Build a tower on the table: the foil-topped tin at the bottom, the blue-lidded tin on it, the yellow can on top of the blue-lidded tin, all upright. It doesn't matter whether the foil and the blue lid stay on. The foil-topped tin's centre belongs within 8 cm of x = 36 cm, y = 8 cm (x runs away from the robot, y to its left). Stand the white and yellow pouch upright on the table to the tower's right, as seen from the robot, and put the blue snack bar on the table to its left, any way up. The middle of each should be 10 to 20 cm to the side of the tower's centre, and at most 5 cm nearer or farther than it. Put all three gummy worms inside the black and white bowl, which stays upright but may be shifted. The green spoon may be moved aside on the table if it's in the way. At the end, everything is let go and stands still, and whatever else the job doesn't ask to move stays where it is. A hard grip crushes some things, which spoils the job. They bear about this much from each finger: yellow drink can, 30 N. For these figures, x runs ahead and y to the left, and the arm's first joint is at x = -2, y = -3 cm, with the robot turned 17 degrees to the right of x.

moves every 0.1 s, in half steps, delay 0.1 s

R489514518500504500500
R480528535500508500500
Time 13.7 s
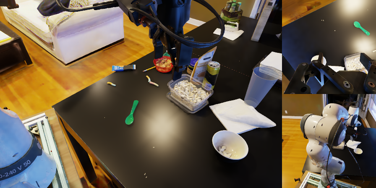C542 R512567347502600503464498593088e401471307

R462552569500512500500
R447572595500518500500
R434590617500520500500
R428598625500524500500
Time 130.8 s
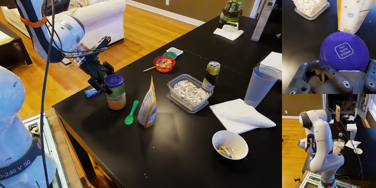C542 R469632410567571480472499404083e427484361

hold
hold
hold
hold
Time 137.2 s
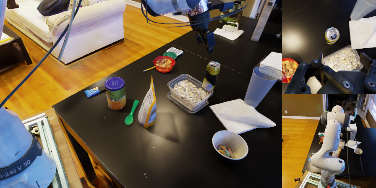C542 R566598430536593506521498402088e464494349

R556576534499492514500
R536574527500496513500
R524568522502496511500
R513546515501498510500
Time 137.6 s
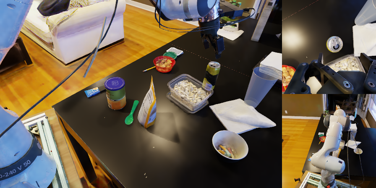C542 R574607434533594506523498403088e472504352

R508526512501498510500
R503514510501498507500
R499510508501498507500
R497510505499496508500
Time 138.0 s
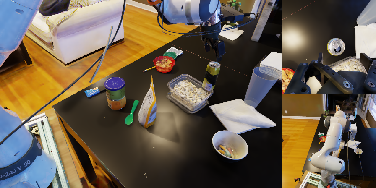C542 R576610435533594506523498403088e474508353

R495512507499496508500
R495512504499498508500
R498510501501500507500
R502506499
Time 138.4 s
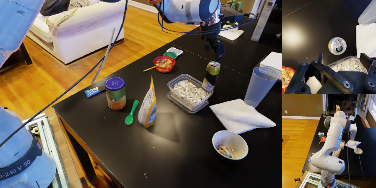C542 R575611435531595506524499403088e474509354

hold
hold
hold
R496498501
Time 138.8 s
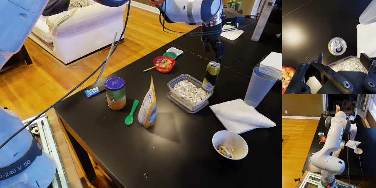C542 R576611435529595507524499403088e475510353

hold
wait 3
R504520499
R511540501
R518558503
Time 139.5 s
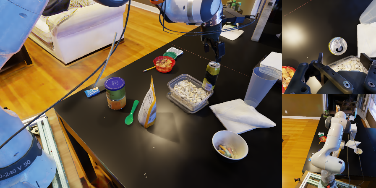C542 R575612435529596507524500403088e475511354

R526568506
R532566509
R535560510502498493500
R537556513502498493500
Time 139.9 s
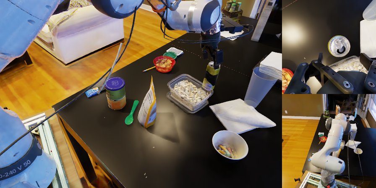C542 R576622435526596506524500403088e478517355

R537552513501498492500
R536546514501498492500
R533542514501498492500
R530528514499496490500
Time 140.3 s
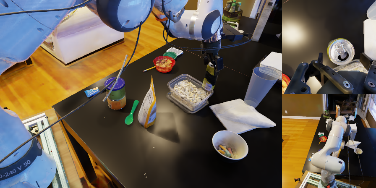C542 R578629435525597506523500403088e480522356

R526516512499496490500
R522506510501496489500
R519502507499498490500
R518500506499498490500
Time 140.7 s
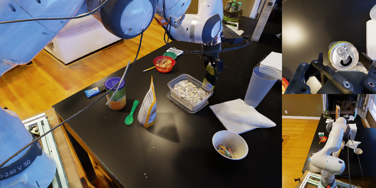C542 R580632436525597507524501403088e481526357

R517500504499498490500
R514502504499498493500
R508504503
R504502502
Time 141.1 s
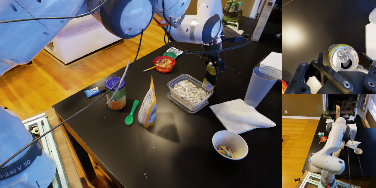C542 R581631437528596507525499403088e481526358

hold
hold
R502498499500502500476
R499500498500502500476
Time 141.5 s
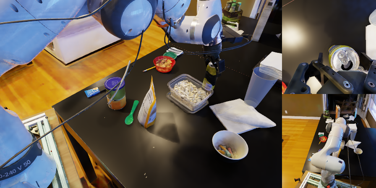C542 R582632437529595507526499403086e481527358

R499500498500502500478
R499500498500502500489
hold
hold
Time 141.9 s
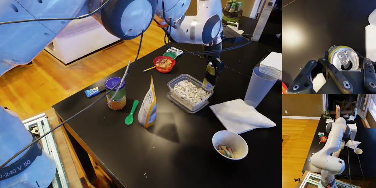C542 R582631437529595507525499403063e481527358

hold
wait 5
R499500498500500500494
R499500498500500500494
R497500500500500500494
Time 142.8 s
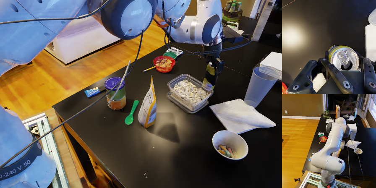C542 R582631437530595507524499403060e481527358

hold
hold
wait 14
R499476498
R499452498
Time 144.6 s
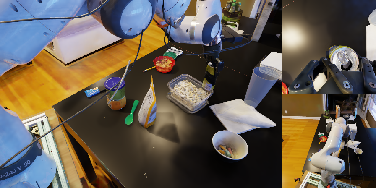C542 R582631437530595507525499403057e481526358

R500418497
R500388497
R493372495
R485366495
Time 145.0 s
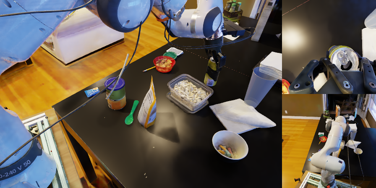C542 R583623437532595507524499403057e479522357

R451378495501502507500
R423392493501504507500
R377414489501508507500
R344428484501512507500
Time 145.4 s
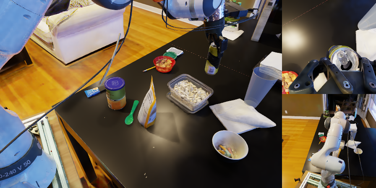C542 R578606438532594506523499403057e474510355

R320436481500514506500
R313436482501514504500
R312436477501514502500
R316436473502514499500
